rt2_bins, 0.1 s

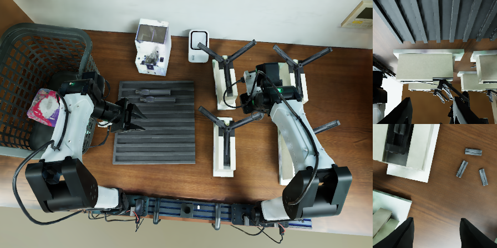R 389 -187 145, 34 7 -94, 33 -94 6, 39. L 267 179 185, 0 -71 -71, 100 1 -1, 35. Camera 51 20 897, 30 2 -95, 7 -100 1

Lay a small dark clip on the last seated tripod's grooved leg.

0 136 120 125 127 130 133 152 128 128 128 128 128 128 163
